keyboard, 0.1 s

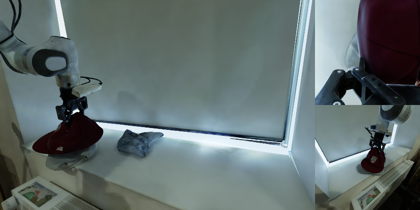R -380 208 658, -11 98 16, -31 12 -94, 76. Camera 362, -2 23 97, 100 7 0

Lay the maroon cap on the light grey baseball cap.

> f4 x39
